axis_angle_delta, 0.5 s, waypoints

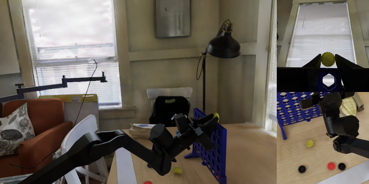R 669 -33 263, 76 -30 57, -37 -93 1, 27. Camera 197 -479 486, 40 90 -19, 91 -42 -6

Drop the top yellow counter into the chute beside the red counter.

position: 0.0 0.0 -0.7; rotation: -0.40 0.62 -0.67 0.2; gripper: 2.2
